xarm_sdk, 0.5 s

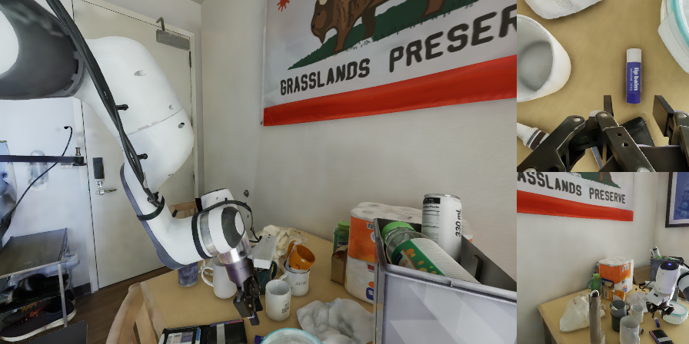R 561 -70 76, 22 -26 -94, -78 -63 -1, 42. Camera 247 -464 517, 62 78 -12, 78 -62 1
arm.set_servo_cartesian([561.1, -69.6, 75.5, -179.4, -19.8, -51.4])
arm.set_gripper_position(409)

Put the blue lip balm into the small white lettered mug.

arm.set_servo_cartesian([562.2, -84.5, 42.8, -179.7, -19.9, -51.3])
arm.set_gripper_position(412)
